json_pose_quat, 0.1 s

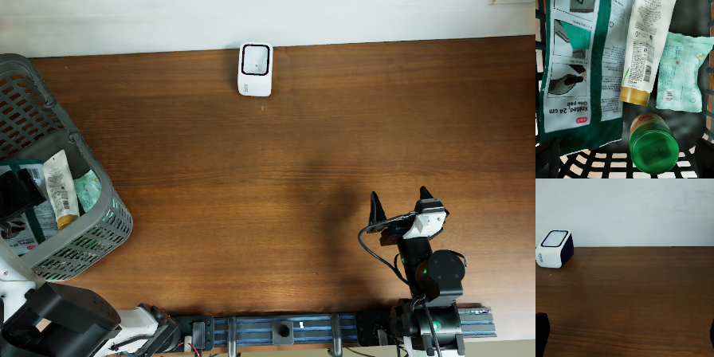R 244 -236 182, 99 9 -11, 9 -100 -2, 97. L 237 489 234, 23 18 -96, 55 -83 -2, 85. Camera 21 16 906, 35 1 -94, -3 -100 -2
{"right": {"position": [0.244, -0.236, 0.182], "rotation": [0.038, -0.745, -0.026, -0.665], "gripper": 0.097}, "left": {"position": [0.237, 0.489, 0.234], "rotation": [0.054, -0.947, -0.285, -0.136], "gripper": 0.085}}

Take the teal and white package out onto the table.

{"left": {"position": [0.238, 0.497, 0.241], "rotation": [0.067, -0.946, -0.283, -0.144]}}
